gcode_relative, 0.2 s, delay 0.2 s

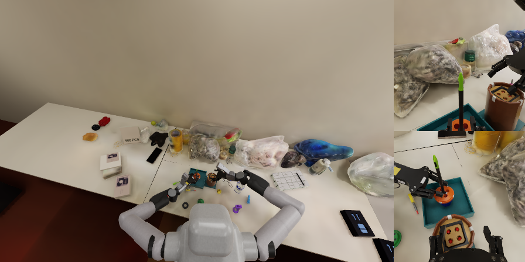R 480 -85 126, 38 67 -64, 87 -50 -1, 70. L 487 56 91, 71 -66 -25, -68 -73 0, 34. Camera -42 72 1269, 65 -1 -76, 0 -100 2

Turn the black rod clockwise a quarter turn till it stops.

T1 G91 G1 X0.0 Y0.0 Z0.0 A0.0 B0.0 C0.0 S70.3
T2 G91 G1 X1.0 Y-1.1 Z5.8 A0.0 B-0.1 C7.4 S34.3
